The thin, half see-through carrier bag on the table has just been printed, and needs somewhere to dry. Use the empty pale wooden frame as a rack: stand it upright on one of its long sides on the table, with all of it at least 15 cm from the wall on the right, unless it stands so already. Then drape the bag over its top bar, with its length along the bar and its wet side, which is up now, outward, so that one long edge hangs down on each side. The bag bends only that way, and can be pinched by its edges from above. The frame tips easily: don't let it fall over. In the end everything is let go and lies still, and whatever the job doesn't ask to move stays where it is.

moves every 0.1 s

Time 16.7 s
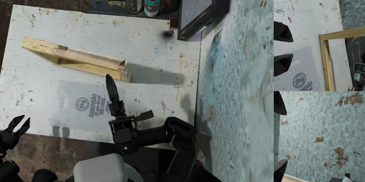C584 R473727295476489597498599510093e551774225 L360807253533560573591501459026e390786142

R545467488504507501500
R545466488504507501500
R545466487504507501500e517499490
R527476492503504500500e508503492
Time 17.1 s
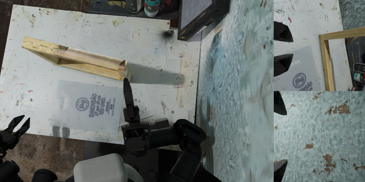C584 R490714290485485598498599515093e558772223 L360807253533560573591501459026e390786142

R510493498
hold
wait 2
L502501502e500501501
L506505508500502499500e499503506
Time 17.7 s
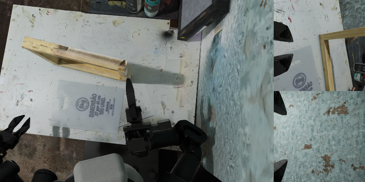C584 R491714290486485598498599515093e559773222 L360807253533560573591501459026e390786142

L513510517501504498500e498507512
L521514525501507498500e497510518
L529518532500509498500e496512524
L538521538500511498500e496513530
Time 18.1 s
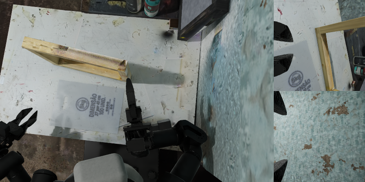C584 R491714290486485598498599515093e559773222 L369814264541559570587499450026e388790150

L547522542500514499500e496514534
L555523544500516500500e496513538
L561524544500518502500e496511541
L565525542499520504500e496509544
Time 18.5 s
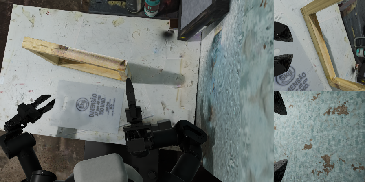C584 R491714290486485598498599515093e559773222 L387823279552560561575501434026e387795163

L568524539499521507500e496507546
L569524534499522510500e496504546
L566525528499523512500e497501546
L559525522499523514500e497498545
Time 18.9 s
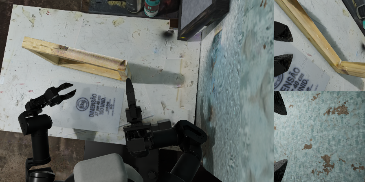C584 R491714290486485598498599515093e559773222 L416835294558570540548510413026e386796183

L551526516499523517500e497496543
L542527512500522519500e497494540
L533527508500521519500e497492537
L522526506500519520500e496491533
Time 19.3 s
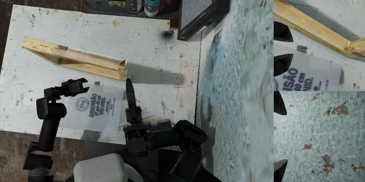C584 R491714290486485598498599515093e559773222 L430846299547585525517519403026e384794199

L511524505500517519500e497490529
L505522504501515518500e497491525
L498519503501512516500e497491520
L496515502501510513500e497492516
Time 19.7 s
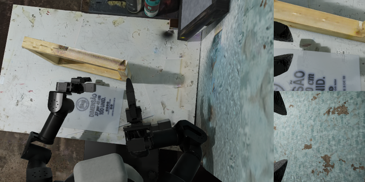C584 R491714290486485598498599515093e559773222 L432854301529594518493521403026e383791208

L495510503500507510500e498494512
L496506502500504507500e500496508
L498502501500502503500e500498503
hold
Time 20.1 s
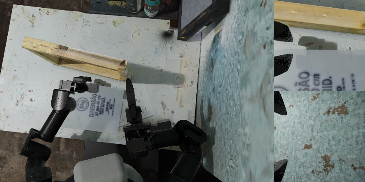C584 R491714290486485598498599515093e559773222 L431856302522596517486521403026e383789211

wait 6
L500502499
L500503499
L500504499
L500504498
